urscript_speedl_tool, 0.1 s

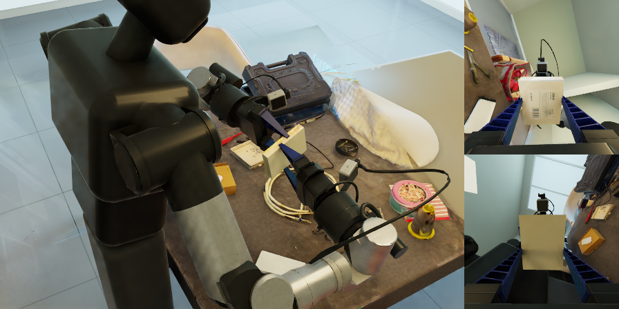R 118 717 867, -46 -14 88, 17 95 24, 82. L 126 707 896, 70 6 -71, -18 -95 -25, 80. Camera 1019, 0 63 77, 100 0 0

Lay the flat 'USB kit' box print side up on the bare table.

speedl(in_tool([-0.004, 0.003, 0.000, 0.00, 0.00, 0.00]), a=5) # right
rq_move(0) # right
speedl(in_tool([0.000, 0.000, 0.000, 0.00, 0.00, 0.00]), a=5) # left
rq_move(158) # left
